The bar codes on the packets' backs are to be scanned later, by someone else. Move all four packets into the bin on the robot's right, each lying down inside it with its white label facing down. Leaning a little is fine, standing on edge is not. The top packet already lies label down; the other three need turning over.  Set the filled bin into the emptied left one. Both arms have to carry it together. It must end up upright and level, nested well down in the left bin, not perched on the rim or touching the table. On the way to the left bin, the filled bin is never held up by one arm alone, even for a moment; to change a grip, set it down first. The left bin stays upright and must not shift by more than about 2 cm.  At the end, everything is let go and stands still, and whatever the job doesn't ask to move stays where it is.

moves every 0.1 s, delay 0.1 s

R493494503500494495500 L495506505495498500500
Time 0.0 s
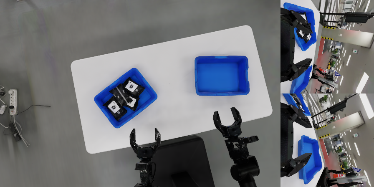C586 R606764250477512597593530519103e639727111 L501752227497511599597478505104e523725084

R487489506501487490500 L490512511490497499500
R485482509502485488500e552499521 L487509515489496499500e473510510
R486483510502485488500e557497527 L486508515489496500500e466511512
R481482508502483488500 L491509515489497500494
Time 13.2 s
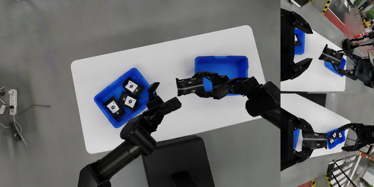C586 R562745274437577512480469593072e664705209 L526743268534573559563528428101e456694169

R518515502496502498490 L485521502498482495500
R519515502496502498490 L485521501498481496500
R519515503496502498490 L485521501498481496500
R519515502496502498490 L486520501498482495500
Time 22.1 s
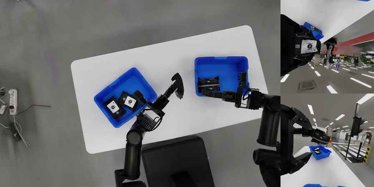C586 R568745264402514516516598510099e643734185 L544747278564525573515403520065e489736151

R484485493486512511505e497515457 L524482502507505486490
R483486490487511510505e505512454 L525482502507505486490
R487495488492505504500 L515489502504503492490e500498508
R493500491497500502500 L505496502e496497504
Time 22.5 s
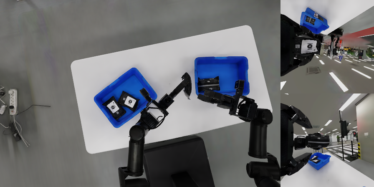C586 R562739262405504531502600491102e638740171 L554741278572505570497401511065e492736154

L499498502
L500497501
R499498501 L500498501
R499498501 L499498501
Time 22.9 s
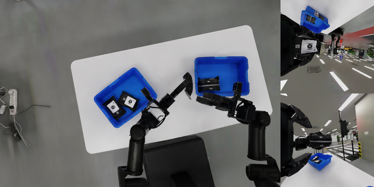C586 R561739261405504531501599489103e638741169 L555741278572505569497401510065e491736155

L500498501
hold
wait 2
R488501504501501499500
R476503508501503499500
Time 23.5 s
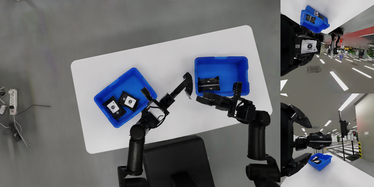C586 R560740262405505531501599489103e637741169 L555740279572504569496401510065e491736155

R473500507e497500502
R478498506e508498506
R480503504
R479502504 Le492497500
